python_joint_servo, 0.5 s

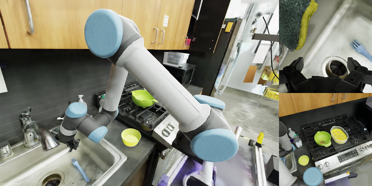R joints -158 -35 113 -193 -88 73, 528 359 139, 38 18 -91, -69 -60 -41, 85. Camera -53 525 708, 54 -74 -40, -77 -63 12
arm.servo_j([-2.764, -0.614, 1.974, -3.363, -1.544, 1.266])
arm.gripper.move(0.085)

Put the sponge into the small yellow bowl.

arm.servo_j([-2.767, -0.610, 1.828, -3.255, -1.601, 1.531])
